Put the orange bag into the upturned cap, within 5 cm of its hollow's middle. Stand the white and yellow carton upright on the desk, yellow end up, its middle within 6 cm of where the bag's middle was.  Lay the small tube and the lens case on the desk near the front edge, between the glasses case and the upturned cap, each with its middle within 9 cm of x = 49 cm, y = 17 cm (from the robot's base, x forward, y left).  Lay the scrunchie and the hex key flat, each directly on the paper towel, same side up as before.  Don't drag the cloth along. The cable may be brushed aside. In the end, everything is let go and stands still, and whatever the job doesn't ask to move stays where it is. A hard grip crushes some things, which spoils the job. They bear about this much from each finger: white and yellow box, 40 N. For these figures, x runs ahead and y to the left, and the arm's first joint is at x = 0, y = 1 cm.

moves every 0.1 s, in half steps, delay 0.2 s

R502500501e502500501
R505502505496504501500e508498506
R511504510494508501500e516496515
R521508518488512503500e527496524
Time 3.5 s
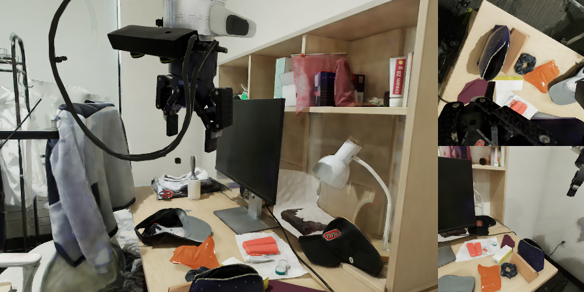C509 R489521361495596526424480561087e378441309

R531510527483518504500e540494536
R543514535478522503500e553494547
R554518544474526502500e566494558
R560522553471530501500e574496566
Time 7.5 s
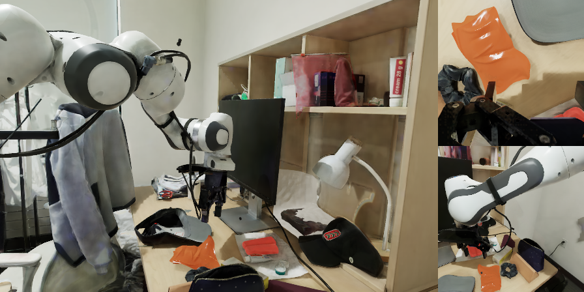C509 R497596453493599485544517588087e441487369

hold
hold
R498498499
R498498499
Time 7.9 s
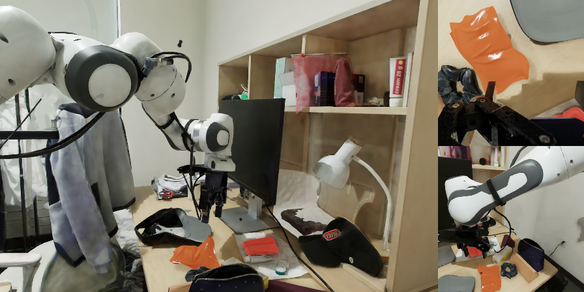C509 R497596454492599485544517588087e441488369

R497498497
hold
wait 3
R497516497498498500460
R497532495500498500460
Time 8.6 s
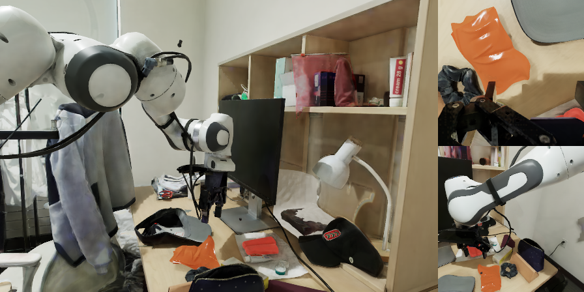C509 R497596453492599485544517588087e441488369

R494556491500498500460
R491572490500498500460
R492578492502498500469
R496574491503500497479
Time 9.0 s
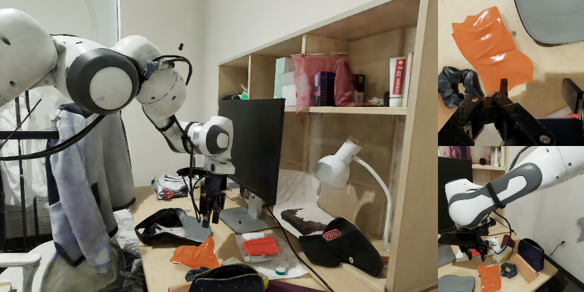C509 R496601452491598483543519588053e442490370

R498558492503500497489
R500542492
R503524495
R503512497
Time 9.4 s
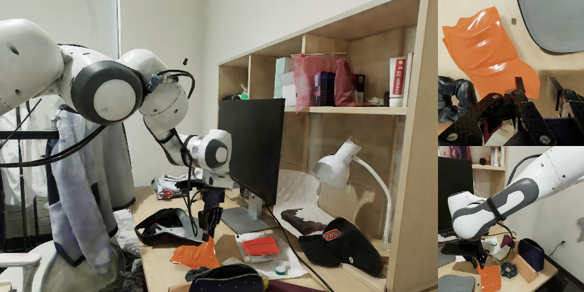C509 R495610451490598483543520588031e443493370

R504508499
R504508499
R504508499
R503506497
R503506495503500497468
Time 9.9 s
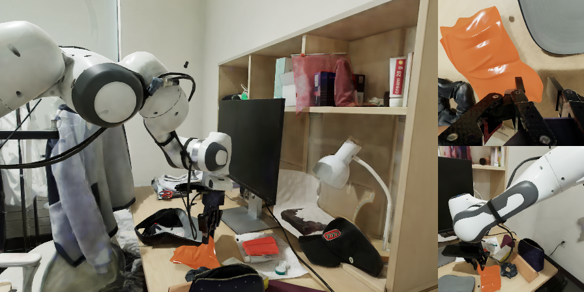C509 R495611451491598483543519588031e444494371

R501502494501500498468
R499496494500500498471
R499498496500500498478
R499500496500500500482
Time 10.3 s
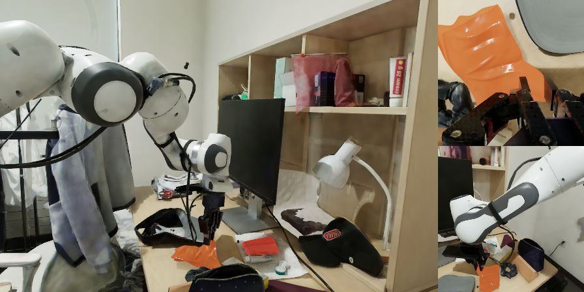C509 R495612451492598484543518588018e443493370

R497502497500500500484
R497488497500500500485
R497474497498500500485
R498444499
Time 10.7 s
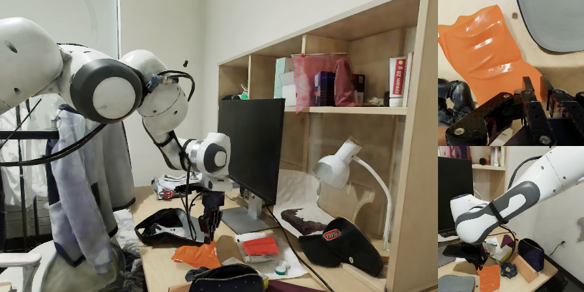C509 R495612451493599485543517589014e443492370

R498418499
R498394499499500502488
R491378496499500504489
R487404497499500506490
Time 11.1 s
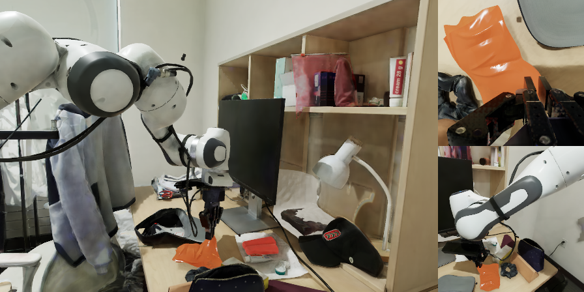C509 R497605451495599485543516589009e442488369

R483438496500500508491
R481470496498500509491
R481488496498498509491
R484492500498498509491
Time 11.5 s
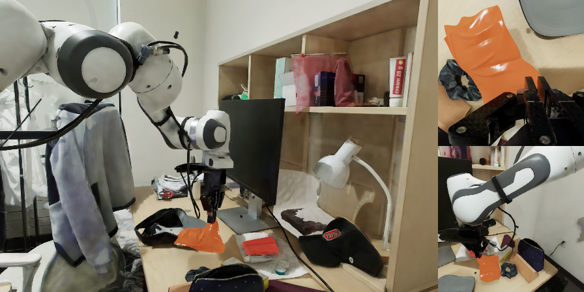C509 R497594450496599485544515588009e440483367

R486488501500500508491
R489488505500500508491
R495488505
R501490504
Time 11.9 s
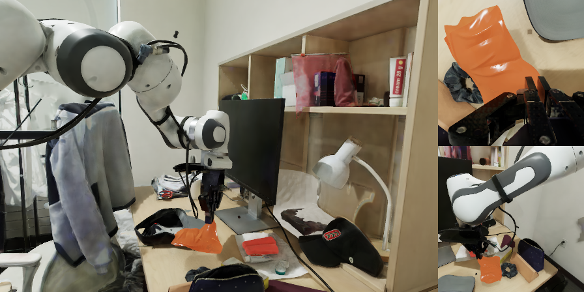C509 R495594450493598484544517588009e440482367

R503494505
R505498505
R503502503
R503504503
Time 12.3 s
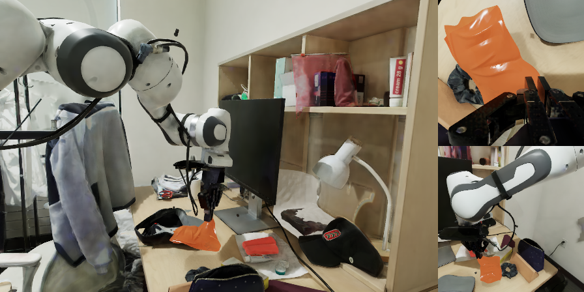C509 R495592450492598484544518588009e440482367

R500506502
R500506502
R500506502
R500506502
R501504504
R503504503
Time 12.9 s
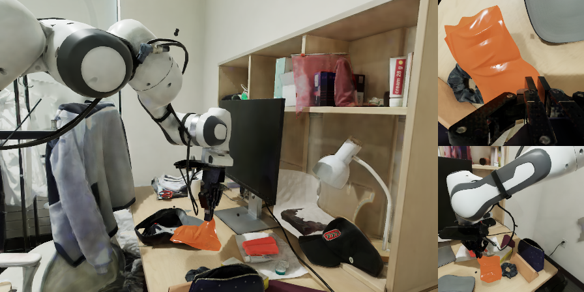C509 R495592450492598484543518588009e440482367

R503502503
hold
hold
hold
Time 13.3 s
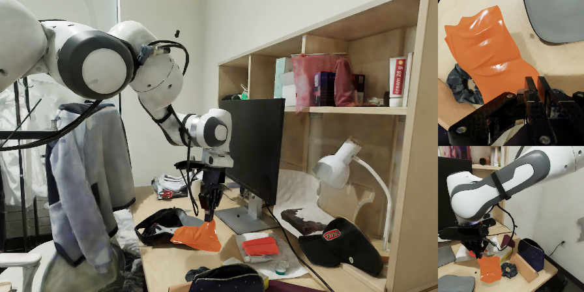C509 R495593450492598484543518588009e440483367

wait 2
R480498521504492499491
R464498540506484499491
R447498560507478496491
R441498570509476496491
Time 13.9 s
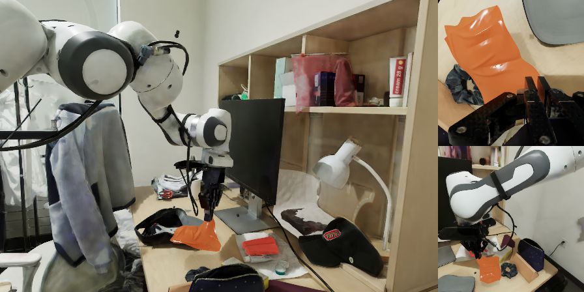C509 R493592452491598485541518590009e439483368

R439500572509474494491
R460502555509480494491
R464504554509478494491
R462504557509476494491
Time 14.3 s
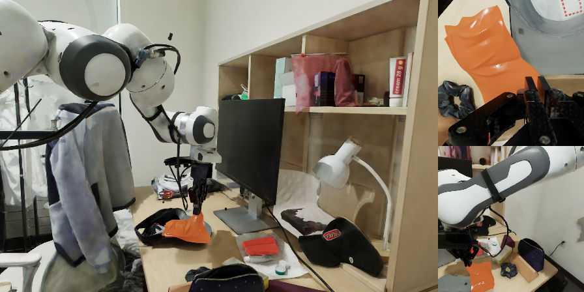C509 R482591463493599487530514594009e437483371

R456504564511474493491
R466504556509480494491
R463502560509480494491
R462502565511478493491
